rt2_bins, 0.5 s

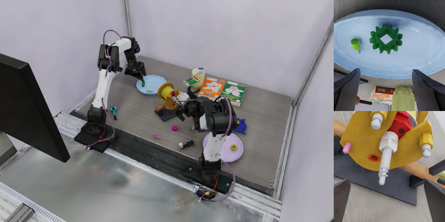R 277 -41 133, 42 89 -14, 80 -29 53, 86. L 466 316 75, 0 -23 -97, 95 31 -7, 57. Camera -623 -412 1006, 65 33 -69, 45 -89 0

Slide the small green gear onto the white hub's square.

0 128 128 128 128 128 128 0 128 128 128 128 128 128 88
